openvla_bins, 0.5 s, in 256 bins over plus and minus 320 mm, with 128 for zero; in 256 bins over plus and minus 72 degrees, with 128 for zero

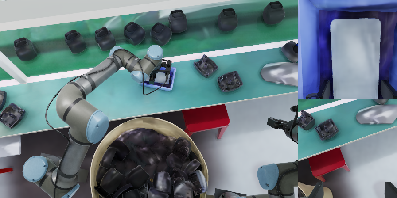R 544 93 1094, 9 -15 98, 98 18 -6, 87. L 26 -133 1565, 0 31 95, -16 94 -30, 76. Camera 1485, 0 -31 -95

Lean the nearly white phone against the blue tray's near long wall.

128 128 128 128 128 128 255 128 128 128 128 128 128 213
